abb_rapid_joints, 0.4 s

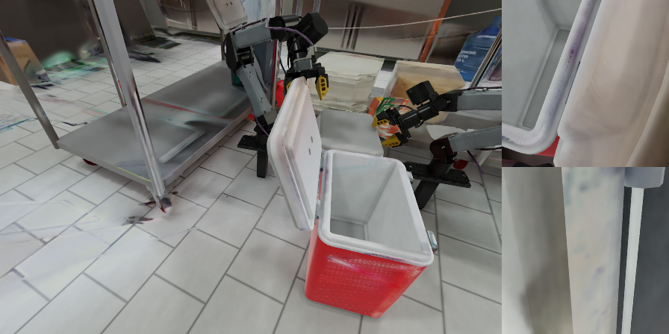R joints 48 42 21 -31 -36 57, 61 -114 271, -10 76 -64, 3 -64 -77, 85. L joints -120 52 71 -65 23 36, -170 167 473, -67 -36 -65, -32 93 -18, 70. Camera -887 128 776, 75 22 -62, 28 -96 1
T_ROB_R: MoveAbsJ [48.5,41.7,21.2,-31.0,-35.6,57.2], vmax, fine, tool0;
T_ROB_R: g_MoveTo 85.0;
T_ROB_L: MoveAbsJ [-120.1,51.9,71.4,-64.6,23.3,35.7], vmax, fine, tool0;
T_ROB_L: g_MoveTo 70.4;

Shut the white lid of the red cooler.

T_ROB_R: g_MoveTo 84.2;
T_ROB_L: MoveAbsJ [-110.2,58.8,73.4,-51.1,33.2,18.1], vmax, fine, tool0;
T_ROB_L: g_MoveTo 62.5;
